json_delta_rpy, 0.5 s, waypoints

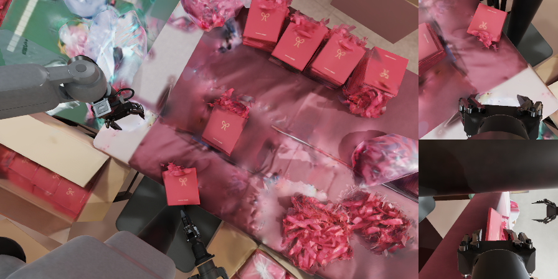R 137 -42 27, 49 81 -34, 17 29 94, 52. L 335 289 140, -13 -21 -97, -84 54 0, 89. Camera 367 -16 951, 8 5 -100, 53 -85 0

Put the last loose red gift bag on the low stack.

{"right": {"position": {"x": 2.4, "y": 3.6, "z": -6.6}, "rotation": {"roll": 0.3, "pitch": -0.2, "yaw": -0.1}}}
